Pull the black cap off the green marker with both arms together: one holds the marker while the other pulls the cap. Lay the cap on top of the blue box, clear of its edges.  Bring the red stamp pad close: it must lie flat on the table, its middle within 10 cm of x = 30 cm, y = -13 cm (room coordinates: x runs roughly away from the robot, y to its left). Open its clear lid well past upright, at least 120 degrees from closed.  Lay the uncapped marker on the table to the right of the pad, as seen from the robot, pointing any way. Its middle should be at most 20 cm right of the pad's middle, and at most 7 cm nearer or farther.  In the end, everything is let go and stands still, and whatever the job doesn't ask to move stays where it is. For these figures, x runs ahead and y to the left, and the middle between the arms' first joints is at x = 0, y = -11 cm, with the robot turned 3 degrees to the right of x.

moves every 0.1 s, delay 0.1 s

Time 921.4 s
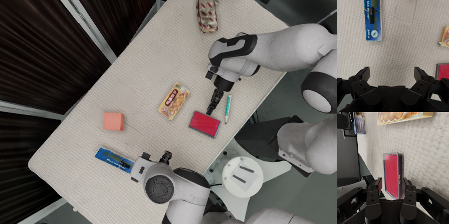C584 R538788280465553423524585547040e592646289 L487755225496600505543497590085e586642175

R494508500500498503500 L505504480496499496500
R494507501500498503500 L508505483496499495500
R493506501500499503500 L509505484496499495500
R493506501500499503500 L509505484496499495500
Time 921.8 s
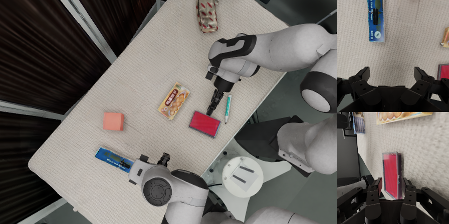C584 R538788280465553423524585547040e592647289 L485754223496600504543498590085e587643176

R494506502 L509505484496500495500
R495505502 L506504486496500497500
R497503502 L504503489497500498500
R498501501 L502502493
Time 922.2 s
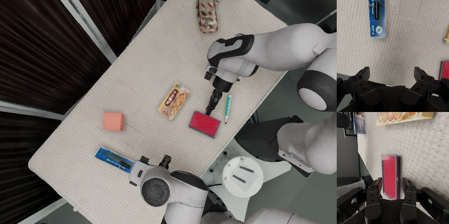C584 R536790280464552423522585547040e591648290 L487755221500600502543499591085e587643176

L501501496
R500498500
R500498500
R500498500
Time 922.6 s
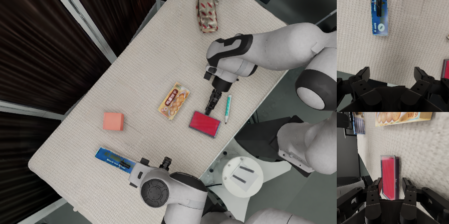C584 R536790280464552423522585547040e590649291 L487756219500600500543500591085e587643176

R500498500
R500498500
R500498500
R500498500
R500498500
R500498500
R500498500
R500498500
R500498500
R500498499
R501498499
R501498499
R501498499
R503500498
R504501496
R506502495
R508503494
R507504491
R505504490
R502504487
R500505484
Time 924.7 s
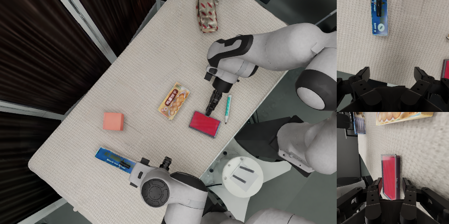C584 R536790279463551422522586546040e590649291 L488756219500600500542500591085e587643176

R499504482
R498504483
R499499486503499499500
R500493488504499499500
